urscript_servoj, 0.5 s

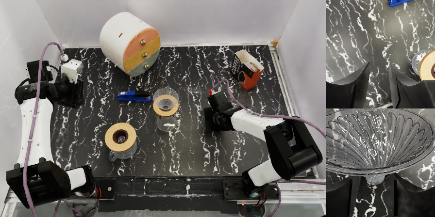R joints 25 83 37 -18 8 17, 258 -199 22, 46 5 -88, 12 -99 0, 47. L joints 15 68 68 -55 23 29, 278 327 221, 62 -24 -75, -36 -93 0, 29. Camera -210 -15 952, 52 4 -85, 1 -100 -4
servoj([0.4440, 1.4467, 0.6462, -0.3128, 0.1454, 0.2934]) # right
rq_move(119) # right
servoj([0.2687, 1.1827, 1.1819, -0.9603, 0.4058, 0.5031]) # left
rq_move(171) # left

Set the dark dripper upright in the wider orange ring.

servoj([0.4464, 1.4488, 0.6502, -0.3101, 0.1475, 0.2876]) # right
rq_move(255) # right
servoj([0.1620, 1.1983, 1.2167, -0.9650, 0.3364, 0.3127]) # left
rq_move(174) # left
